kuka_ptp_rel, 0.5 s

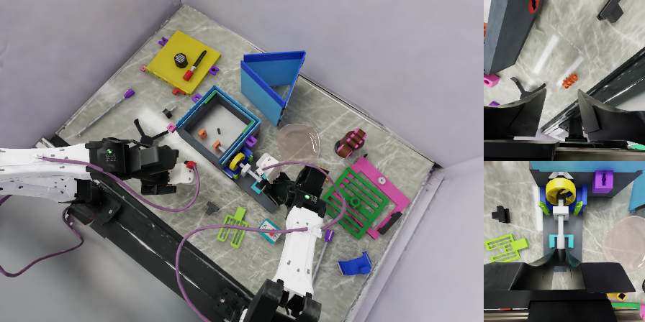R joints 12 107 70 -38 -44 -68, 352 -136 73, 5 72 -69, 100 -6 1, 22. L joints -44 78 54 -48 0 11, 189 132 102, 21 -22 -95, -82 -57 -5, 69. Camera 201 -149 883, 20 15 -97, 58 -81 0

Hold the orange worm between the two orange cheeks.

R: PTP_REL {A1 0.15, A2 -0.22, A3 -0.42, A4 0.49, A5 0.54, A6 0.27}
R: GRIP(6.2)
L: PTP_REL {A1 0.25, A2 -3.14, A3 -3.78, A4 -1.50, A5 3.42, A6 13.97}
L: GRIP(69.6)
